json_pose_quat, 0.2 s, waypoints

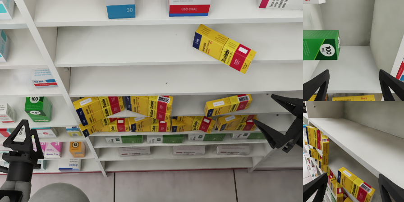R 334 -207 1, 65 76 -6, 76 -64 10, 73. L 341 369 -89, 100 -9 1, -1 1 100, 70. Camera 16 70 810, 40 -1 -92, -3 -100 0
{"right": {"position": [0.334, -0.207, 0.001], "rotation": [0.256, -0.645, -0.339, -0.635], "gripper": 0.073}, "left": {"position": [0.341, 0.369, -0.089], "rotation": [0.525, 0.519, 0.476, 0.478], "gripper": 0.070}}

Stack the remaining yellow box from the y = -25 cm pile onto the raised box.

{"right": {"position": [0.321, -0.218, -0.056], "rotation": [0.272, -0.650, -0.336, -0.626], "gripper": 0.081}, "left": {"rotation": [0.523, 0.520, 0.478, 0.477]}}
